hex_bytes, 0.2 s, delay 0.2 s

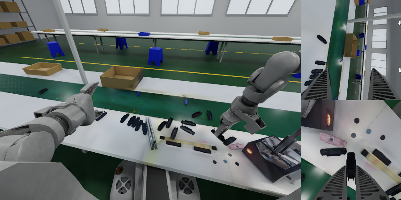R 362 520 413, -8 98 15, -90 -1 -43, 25. L -223 299 424, 0 33 94, -3 -94 33, 119. Base. Camera 577, 0 59 81, 100 0 0

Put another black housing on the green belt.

72A70E8248547FE9BBD32800800800800800800033800800800
